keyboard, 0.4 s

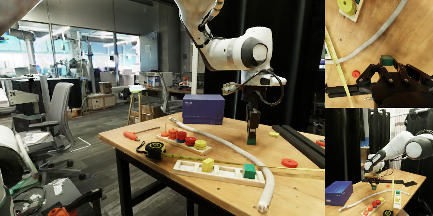R 307 234 639, -1 100 0, 31 1 95, 40. Camera 271, 0 21 98, 100 2 0

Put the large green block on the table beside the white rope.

> d1 f1 w1 z22
